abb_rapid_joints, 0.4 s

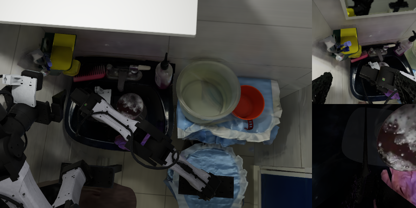R joints 60 145 117 -61 4 52, 248 184 83, 6 -3 -100, 13 -99 3, 27. L joints 27 63 97 -80 27 24, 238 270 493, 75 -11 -65, -15 -99 0, 94. Camera 87 -32 1139, 21 2 -98, 8 -100 0
T_ROB_R: MoveAbsJ [60.2,144.5,116.9,-61.4,3.9,52.5], vmax, fine, tool0;
T_ROB_R: g_MoveTo 26.8;
T_ROB_L: MoveAbsJ [27.2,63.2,96.8,-79.5,26.6,24.4], vmax, fine, tool0;
T_ROB_L: g_MoveTo 94.0;

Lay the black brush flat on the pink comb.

T_ROB_R: MoveAbsJ [60.5,145.3,117.4,-62.7,3.7,53.3], vmax, fine, tool0;
T_ROB_R: g_MoveTo 26.3;
